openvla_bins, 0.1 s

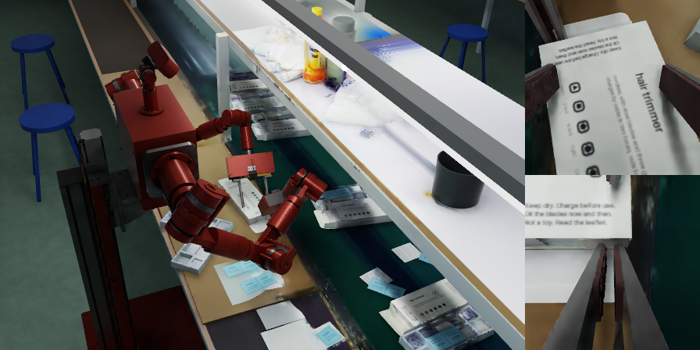R 41 140 1989, -24 45 86, 89 -26 38, 5. L -26 96 2015, 13 99 -9, -98 12 -17, 80. Camera 1267, 0 -83 -56

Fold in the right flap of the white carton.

128 129 128 128 128 128 10 128 128 128 128 128 128 216
